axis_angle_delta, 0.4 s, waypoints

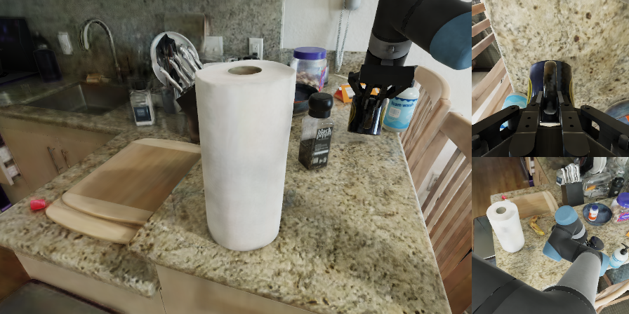R 595 12 129, 30 -35 -89, 73 68 -1, 15. Camera 156 602 384, 76 -38 -52, -46 -89 -2

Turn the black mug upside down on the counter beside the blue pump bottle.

position: -1.4 1.6 -3.4; rotation: -0.72 -0.69 0.01 24.5; gripper: 0.0
